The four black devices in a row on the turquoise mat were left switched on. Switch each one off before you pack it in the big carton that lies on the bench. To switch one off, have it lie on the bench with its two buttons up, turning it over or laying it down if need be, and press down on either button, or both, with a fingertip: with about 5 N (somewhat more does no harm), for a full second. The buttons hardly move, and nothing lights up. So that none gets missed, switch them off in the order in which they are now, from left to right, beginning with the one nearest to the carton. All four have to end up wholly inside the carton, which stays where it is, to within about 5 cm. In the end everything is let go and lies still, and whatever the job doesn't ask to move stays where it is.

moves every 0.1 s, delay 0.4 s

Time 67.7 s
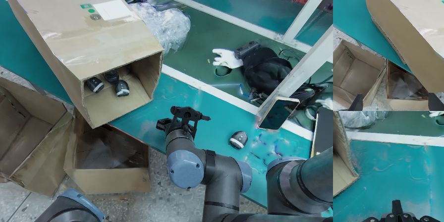C563 R517675330502571570597516481002 L402585317493587548600503508088

R590500466486539499498
R572500472489531499498
R547500481493521500498
R529500488495513500498
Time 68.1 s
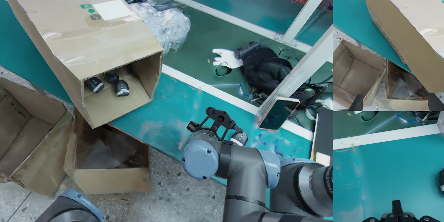C563 R546676320529580552581509441002 L402585317493587548600503508088

R515500494498507500498
R507499497499504500498
R503499499
R502499499
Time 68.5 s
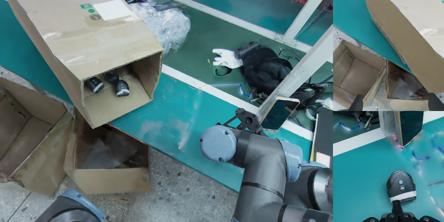C563 R564676313542584534561501421002 L402585317493587548600503508088

hold
hold
hold
hold
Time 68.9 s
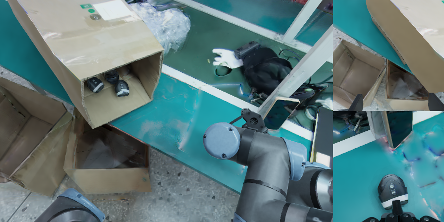C563 R567676312543585531558500418002 L402585317493587548600503508088

hold
R506502506
R513504511
R518507516
R523509518
R520511515
R517513512
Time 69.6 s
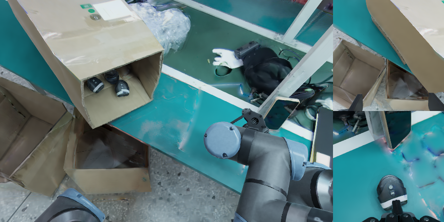C563 R567676312544585530557500418002 L402585317493587548600503508088

R512510508
R507508505
R504505502
R503503501
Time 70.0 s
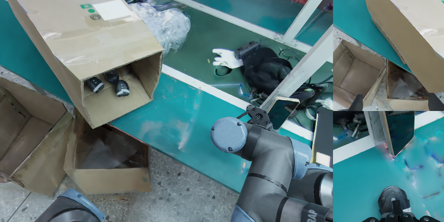C563 R572678316543585530557500418002 L402585317493587548600503508088

R502502500
hold
hold
hold
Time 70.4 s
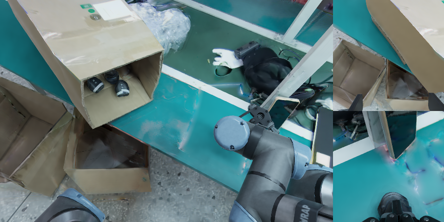C563 R574679318543585530557500418002 L402585317493587548600503508088

R500501500
R500502500
R500503500
R500502500
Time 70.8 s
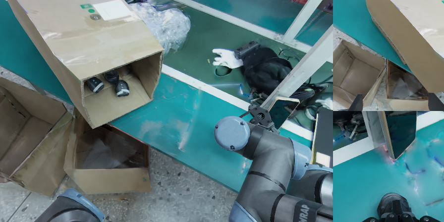C563 R574680318544585530557500418002 L402585317493587548600503508088

hold
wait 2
R499501500
hold
hold
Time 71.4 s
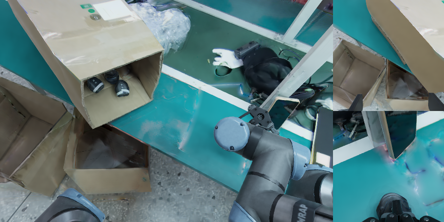C563 R574681318544585530557500418002 L402585317493587548600503508088

hold
R500500500
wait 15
R500496499
R500493499499499500498
R500491500499499500540
R499491501499499501540
R499495501500500501540
R499500501500500500540
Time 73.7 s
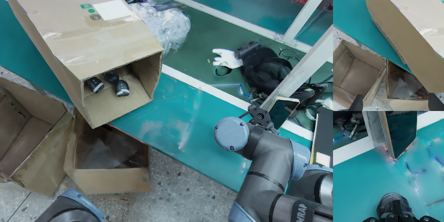C563 R574681318544585530557500418002 L402585317493587548600503508088

R499509501500500500540
R499516501500500500540
R500523501500500500534
R500527501500500500534
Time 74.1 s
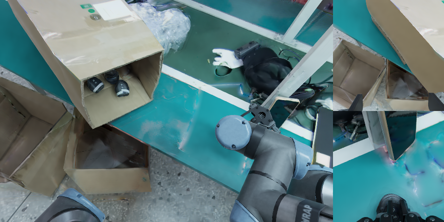C563 R575679318543585530558499418021 L402585317493587548600503508088

R500526501500500500526
R500523501500500500512
R500516501
R500510501
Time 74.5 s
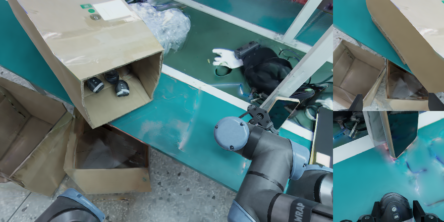C563 R574682318543585530558499418056 L402585317493587548600503508088

R500506500500500500460
R500503500500500500460
R500501500500500500460
hold
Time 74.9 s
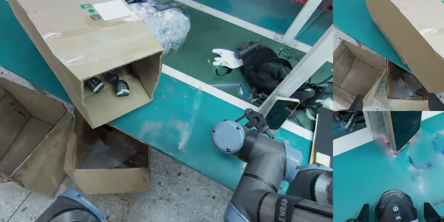C563 R574688318543585530558499418076 L402585317493587548600503508088

R500499500500500500460
R500499500500500500460
R500499500500500500460
R500499500500500500460
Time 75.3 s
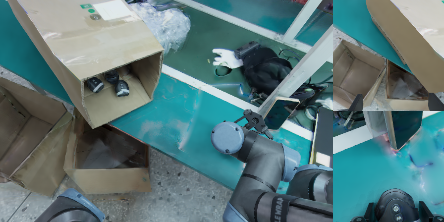C563 R574689318543585530558499418060 L402585317493587548600503508088

hold
hold
hold
hold
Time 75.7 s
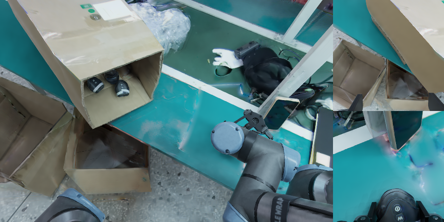C563 R574689318543585530558499418057 L402585317493587548600503508088

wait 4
R498488499
R496475498
R482467500502493501490
R468462503504486501490
R444470509507473502490
R424478515510462503490
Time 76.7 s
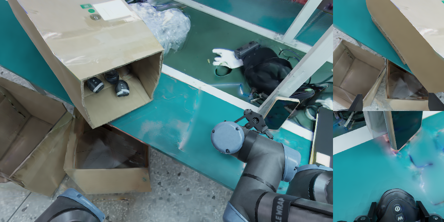C563 R574688318543585530558499418057 L402585317493587548600503508088

R407485519512453504490
R398491521514447504490
R393493522515445504490
R392494521515444504490
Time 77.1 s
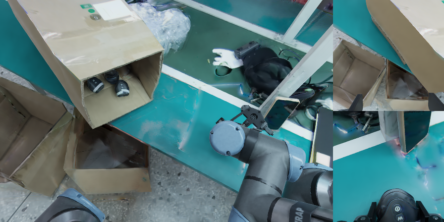C563 R567680319539584537566502425057 L402585317493587548600503508088

R394494521515445504490
R397494520515446503490
R395494520515445503490
R392494521516443504490
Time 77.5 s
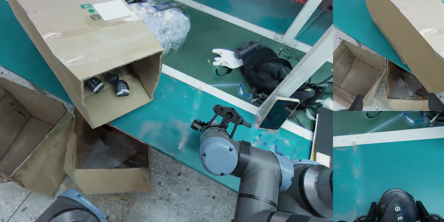C563 R547678324519581555588511454057 L402585317493587548600503508088

R386493523517441504490
R383493524517440505490
R383493527517444505490
R385493530515450504490
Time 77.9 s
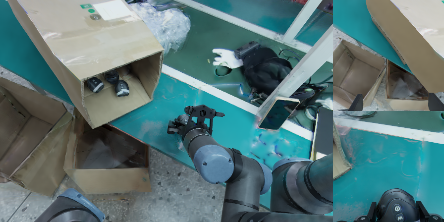C563 R519677330486574566599517503057 L402585317493587548600503508088

R388493535512463503490
R391494540509473503490
R400495541506484502490
R408498541503491501490
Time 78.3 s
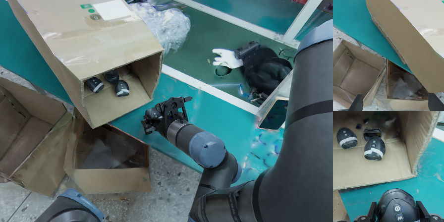C563 R494676335456566561588518545057 L402585317493587548600503508088

R429506534501495500490
R447514528
R466514518
R481512511
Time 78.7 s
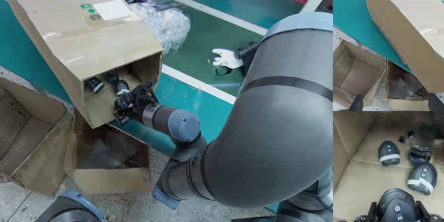C563 R467674344437559550570514570057 L402585317493587548600503508088

R490508506
R495504503
R498503501
hold
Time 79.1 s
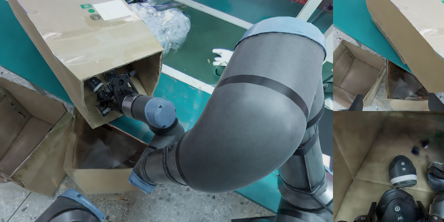C563 R450676352435558548567514573057 L402585317493587548600503508088

hold
hold
R500500500500500500514
R500500500500500500511
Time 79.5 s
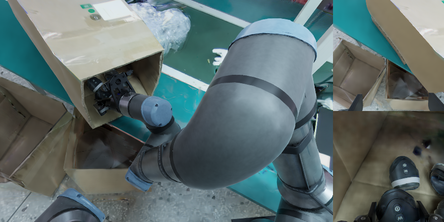C563 R448677353435559548567514573057 L402585317493587548600503508088

R500499500500500500511
R500499500500500500511
R500499500500500500511
hold
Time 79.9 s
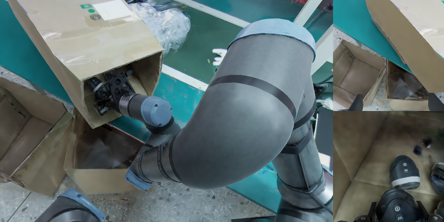C563 R448678353435559548566514573057 L402585317493587548600503508088

hold
hold
hold
hold
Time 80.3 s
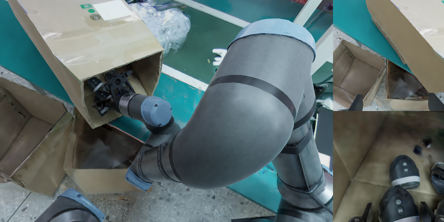C563 R448678353435559548567514573068 L402585317493587548600503508088

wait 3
R512498490
R523496480
R543490461
R557486445
R565483437
R568481433
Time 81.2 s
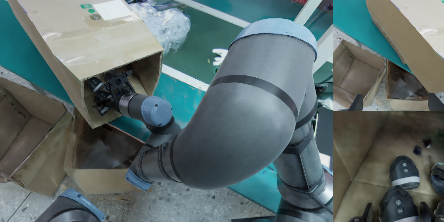C563 R448677353435559548566514573068 L402585317493587548600503508088

R559483441
R550486450
R534490466
R521494479
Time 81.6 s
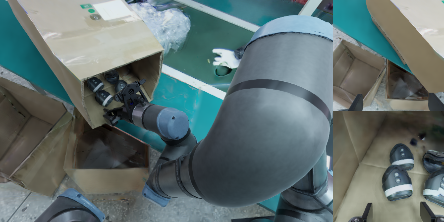C563 R461674342435559548567513573068 L402585317493587548600503508088

R511497489
R505499494
R502499497
hold
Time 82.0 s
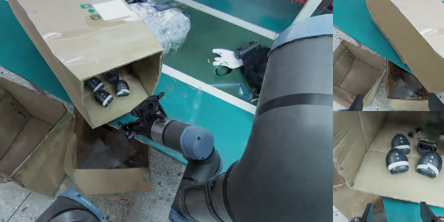C563 R473671329435559548567513573068 L402585317493587548600503508088

hold
hold
hold
hold
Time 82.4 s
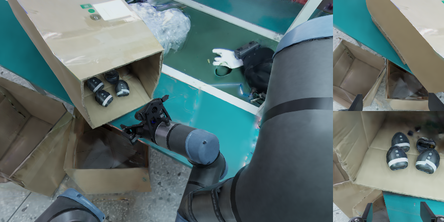C563 R476670327435559548567513573068 L402585317493587548600503508088

hold
hold
hold
hold
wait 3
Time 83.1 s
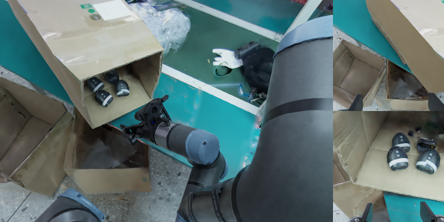C563 R475670327435559548566514573068 L402585317493587548600503508088

hold
hold
hold
hold
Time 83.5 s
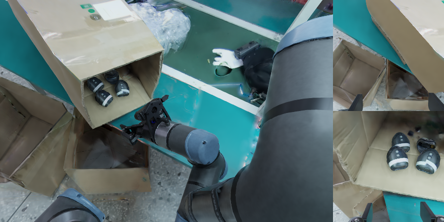C563 R475670327435559548567514573068 L402585317493587548600503508088

done
